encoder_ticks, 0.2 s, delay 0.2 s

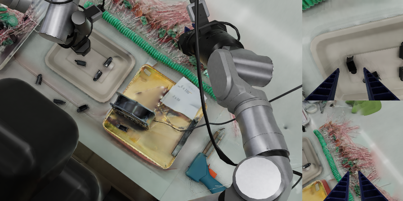R joints -97 -62 97 -87 54 -28 57, 518 -67 219, 35 61 -71, 87 -50 -1, 19. L joints -78 59 -97 -105 72 59 29, 332 209 29, 7 5 -100, -18 -98 -6, 49. Camera 156 -201 1197, 14 10 -98, 58 -81 0
942,1342,3156,1057,2665,1733,2699,19,1160,2725,948,858,2865,2724,2375,49

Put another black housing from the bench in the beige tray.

942,1342,3156,1057,2665,1733,2699,19,1118,2663,932,920,2930,2785,2579,50
